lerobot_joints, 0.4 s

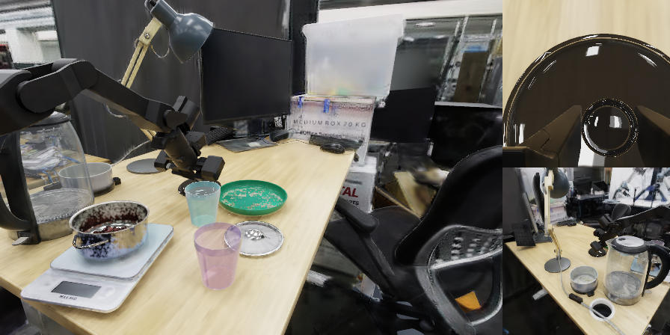R joints 4 153 125 -25 1 1, 646 45 34, 62 3 -79, 6 -100 1, 25. Camera 76 -378 316, 86 39 -33, 43 -90 3
{"j1.pos": 4.2, "j2.pos": 152.6, "j3.pos": 125.5, "j4.pos": -24.5, "j5.pos": 0.5, "j6.pos": 0.5, "grip.pos": 29}

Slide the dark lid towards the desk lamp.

{"j1.pos": 3.8, "j2.pos": 153.3, "j3.pos": 126.2, "j4.pos": -23.8, "j5.pos": 0.3, "j6.pos": 0.3, "grip.pos": 23}
